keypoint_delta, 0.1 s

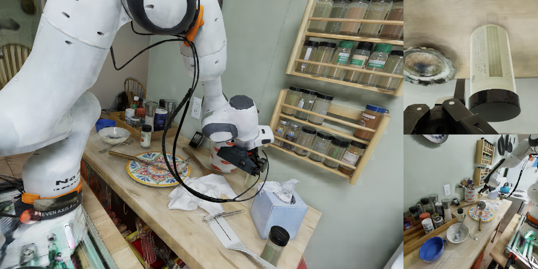R 272 402 732, 39 83 39, -71 1 70, 68. Camera 503, 7 37 93, 98 -18 0

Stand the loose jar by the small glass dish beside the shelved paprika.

R514500508506498498501498506
